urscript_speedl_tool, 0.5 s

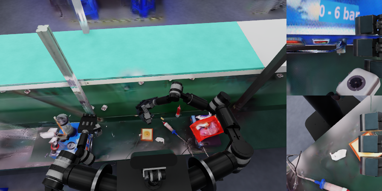R 27 1112 507, 40 64 -66, 13 -75 -65, 41, tips -112 -65 131, -109 -112 133, -84 -130 132, -60 -148 125. L -364 1218 479, -4 94 -33, -66 23 72, 38, tips -111 62 134, -117 122 132, -80 126 130, -57 144 123. Camera 1380, -1 84 55, 100 1 0

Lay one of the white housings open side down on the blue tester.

speedl(in_tool([0.009, -0.013, -0.008, 0.12, 0.28, 0.14]), a=5) # right
rq_move(165) # right
set_thumb([0.000, 0.000, 0.000]) # right
set_index([0.000, 0.000, 0.000]) # right
set_middle([0.000, 0.000, 0.000]) # right
set_ring([0.000, 0.000, 0.000]) # right
speedl(in_tool([0.053, 0.065, 0.017, -0.72, 0.64, 0.51]), a=5) # left
rq_move(174) # left
set_thumb([0.000, 0.000, 0.000]) # left
set_index([0.000, 0.000, 0.000]) # left
set_middle([0.000, 0.000, 0.000]) # left
set_ring([0.000, 0.000, 0.000]) # left
